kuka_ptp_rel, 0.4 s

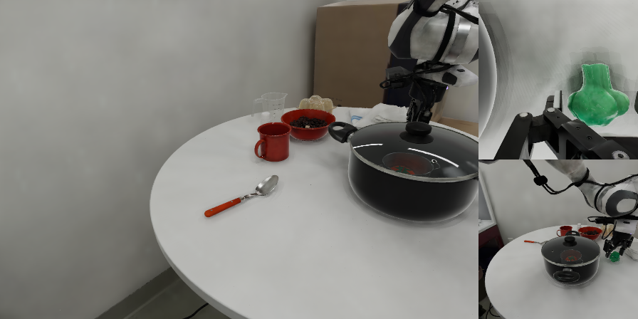R joints -13 60 -20 -74 31 129 88, 670 -313 28, 7 12 -99, 74 -67 -2, 71. Camera 141 382 418, 82 -31 -49, -39 -92 -7

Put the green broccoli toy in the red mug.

PTP_REL {A1 5.75, A2 3.36, A3 -4.81, A4 3.91, A5 -6.94, A6 -2.29, A7 6.84}
